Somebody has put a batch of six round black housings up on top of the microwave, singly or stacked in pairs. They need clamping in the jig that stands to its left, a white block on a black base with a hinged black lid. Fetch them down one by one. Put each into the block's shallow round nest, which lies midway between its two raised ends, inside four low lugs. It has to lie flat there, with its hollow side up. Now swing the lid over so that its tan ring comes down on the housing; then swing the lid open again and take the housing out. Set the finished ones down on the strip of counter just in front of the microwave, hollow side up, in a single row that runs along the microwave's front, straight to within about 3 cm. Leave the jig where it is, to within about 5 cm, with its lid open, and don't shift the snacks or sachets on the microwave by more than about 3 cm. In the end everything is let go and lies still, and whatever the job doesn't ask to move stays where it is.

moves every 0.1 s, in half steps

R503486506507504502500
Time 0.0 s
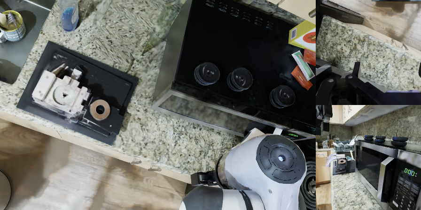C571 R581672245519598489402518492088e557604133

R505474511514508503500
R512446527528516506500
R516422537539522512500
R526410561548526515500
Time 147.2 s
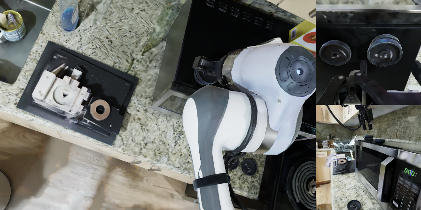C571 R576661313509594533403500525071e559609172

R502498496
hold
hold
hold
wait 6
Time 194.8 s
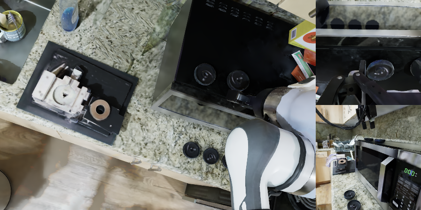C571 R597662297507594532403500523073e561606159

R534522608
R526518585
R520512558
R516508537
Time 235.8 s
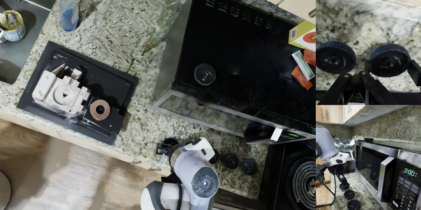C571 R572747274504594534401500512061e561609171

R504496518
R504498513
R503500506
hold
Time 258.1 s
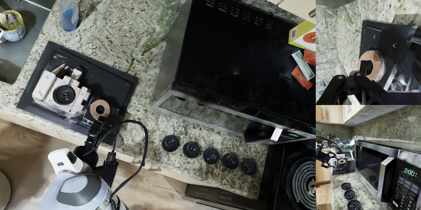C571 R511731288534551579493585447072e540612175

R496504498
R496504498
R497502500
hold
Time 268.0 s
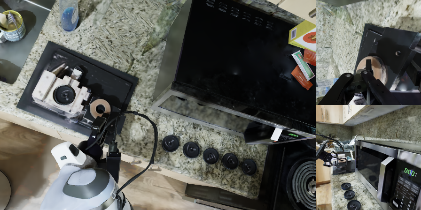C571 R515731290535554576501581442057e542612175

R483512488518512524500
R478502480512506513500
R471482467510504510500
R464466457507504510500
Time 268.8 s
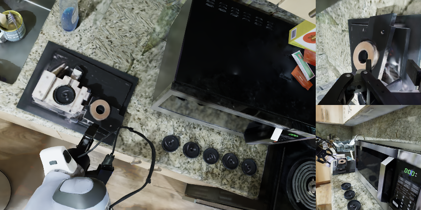C571 R503724281530569566470573438057e543609168

R422422561470522562500
R420444582469522563500
R420464596468522562500
R416480603468522562500
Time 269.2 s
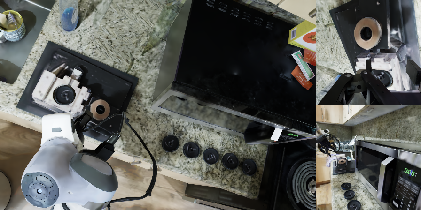C571 R493714288513586549441546434057e544609169

R420508607469522560500
R425528613470522559500
R441542609472520552500
R451548605475518546500
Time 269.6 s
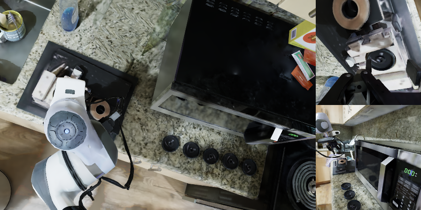C571 R484717300491594534424516437057e544615182

R463542585481514535500
R469530569485510525500
R476516545493506515500
R481504529496502507500
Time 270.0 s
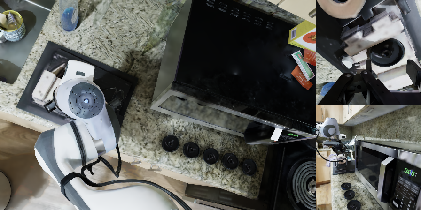C571 R481723309481594528420501441057e545622191

R488496517
R491494511
R496494510
R498498510
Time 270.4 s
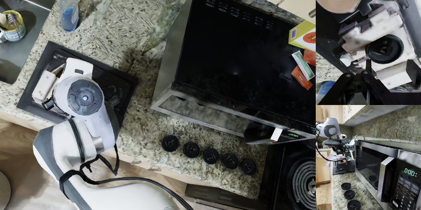C571 R480722309480594527420500441057e544623192

R498500510
R498502507
R498502504
hold
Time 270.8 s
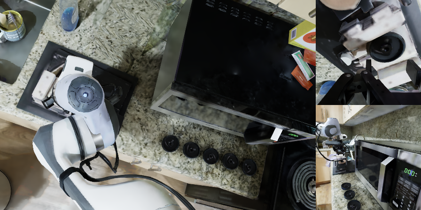C571 R480722310480594527420500441057e544624193

hold
hold
hold
hold
R500508500500500500517
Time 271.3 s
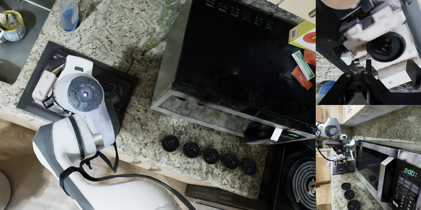C571 R480722311480594527420500440058e544624194

R499518501500500500517
R499528501500500500514
R498534504
R500532506
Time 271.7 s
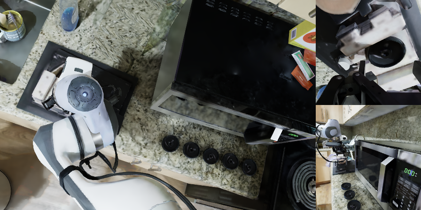C571 R480726310480595525420499440074e544625195

R500528506
R501522507
R503520506506500500500
R503518506506500500500
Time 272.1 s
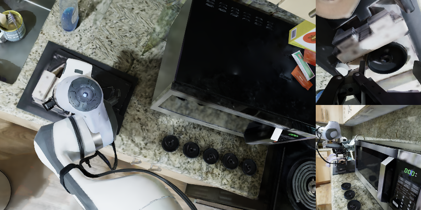C571 R479729310480595525420498440074e544626196

R504518504506500500500
R506512503506500500500
R506508503507502499500
R506506503507502499500
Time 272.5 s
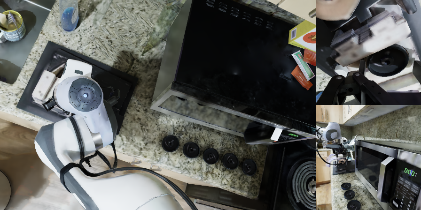C571 R479730310479595525420498440074e544627197

R506504503507502499500
R507504502506502500500
R507504502
R507504499
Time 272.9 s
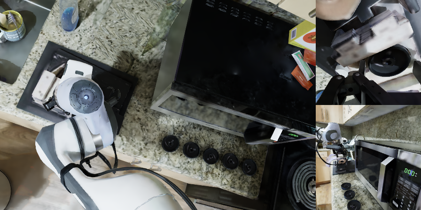C571 R479731310479594526420499440074e544627197

R506500497
R503498497
R504496496
R504496496
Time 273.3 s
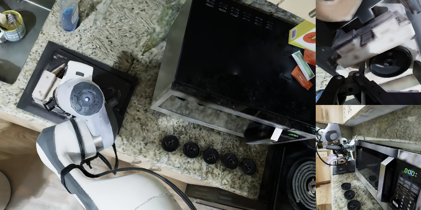C571 R480731311479594527420499440074e544627196

R504496496
R503496497
hold
hold
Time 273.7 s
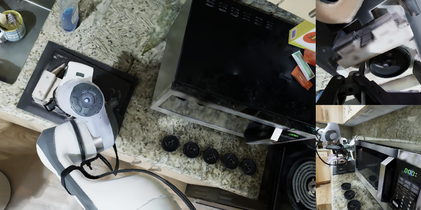C571 R480731310479594527420500441074e544626196

hold
hold
hold
hold
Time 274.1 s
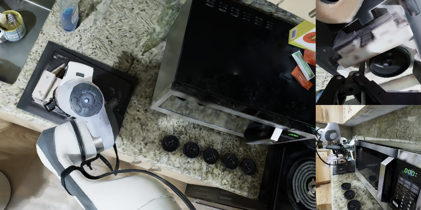C571 R480730310479594528419500441074e544626196

R500502500500500500460
R500502500500500500460
R500502500500500500460
R500502500499500499460
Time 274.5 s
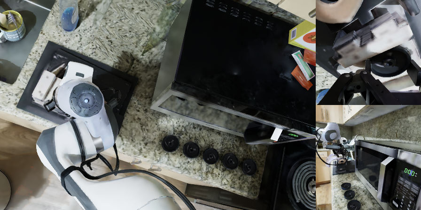C571 R480730310479594528419500441059e544626196

R500502500499500499460
R500502500499498499460
R500502500499498499460
hold
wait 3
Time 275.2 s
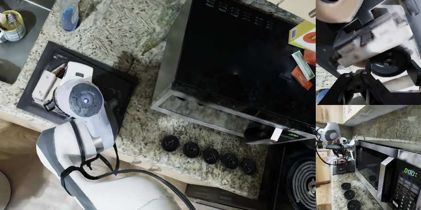C571 R480730310480594528419500441059e544626196

hold
hold
hold
hold
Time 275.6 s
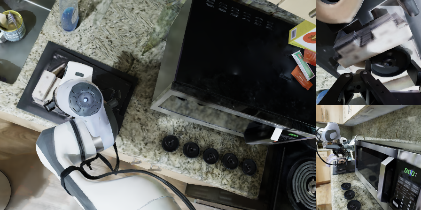C571 R480730310480594527420500441059e544626196

R500486503
R500468503
R498446504
R497424503
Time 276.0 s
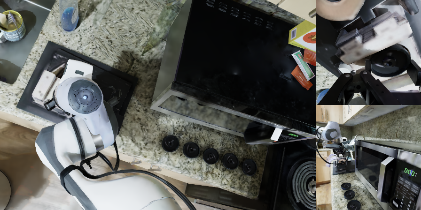C571 R481728310481595526420500441059e544625195

R506406494504502504490
R513396485506506506490
R553418455511518509490
R592444426514530512490
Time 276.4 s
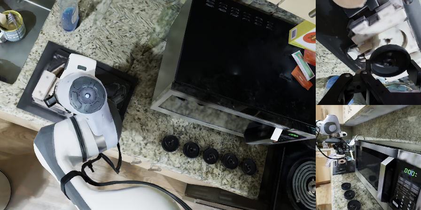C571 R484716310482593530418502443059e545620189

R630470398519540515490
R651484380524546516490
R663494375525548515490
R668500375524548513490
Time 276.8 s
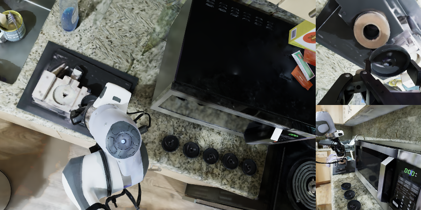C571 R504715298483589542408502460059e550610173

R667510388521546510490
R663520405518544510490
R659530423515540507490
R656538440514538506490
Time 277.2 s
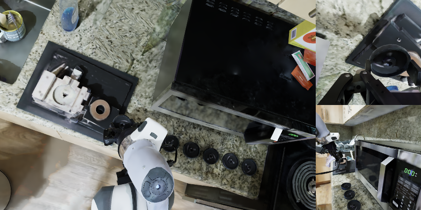C571 R528721286490586550402501479059e552606161

R644542454513534505490
R632544462510530504490
R602546474503524503490
R579550488497518503490
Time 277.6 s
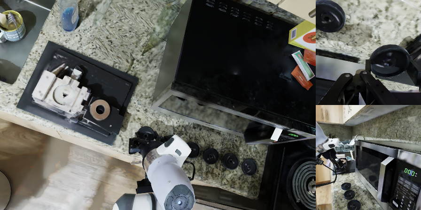C571 R547729279497586551400501493059e555606162

R551552501490510501490
R534554512487506501490
R522550517486504500490
R515542522486502500490
